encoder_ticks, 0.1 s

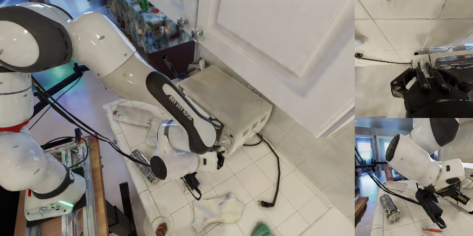R joints 29 28 -43 -131 133 138 -133, 625 -109 71, 79 18 -59, -17 98 8, 24. Camera 327 -380 755, 23 57 -79, 93 -37 0
2373,2365,1563,561,3557,3614,534,24

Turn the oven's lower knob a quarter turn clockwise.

2372,2365,1563,561,3557,3614,534,21
